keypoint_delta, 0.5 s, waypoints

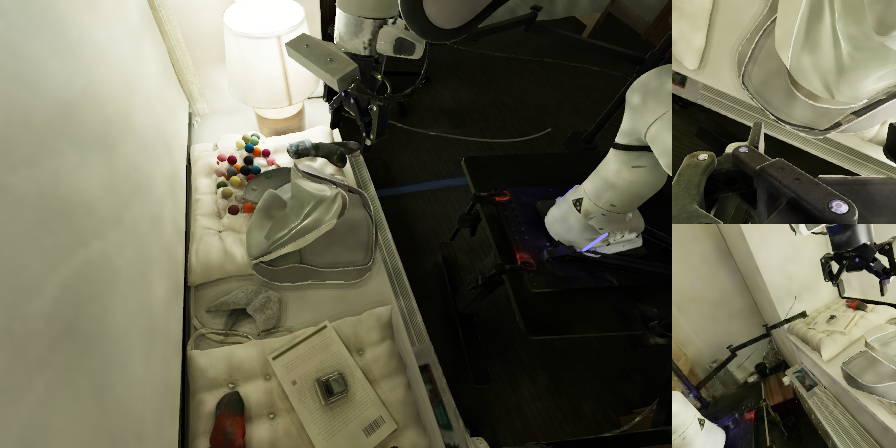R 25 438 473, -10 98 -15, -58 6 81, 88. Camera 756, 0 84 55, 100 0 0

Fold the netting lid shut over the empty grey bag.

R508498499505498500506501500
